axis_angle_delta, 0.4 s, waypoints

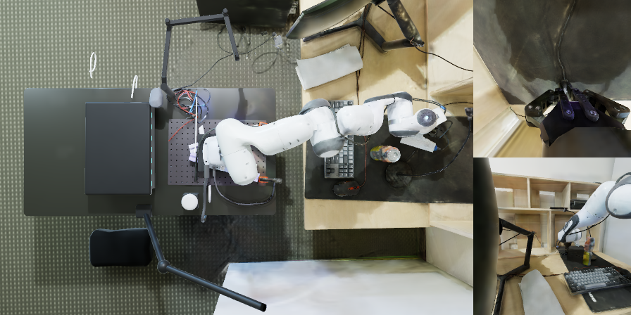R 835 115 30, 33 -5 -94, -88 33 -33, 16. Camera 4 -25 1945, 0 0 -100, 100 1 0

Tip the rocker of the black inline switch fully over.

position: 0.7 0.1 -0.4; rotation: 0.31 -0.93 -0.18 1.1; gripper: 4.2
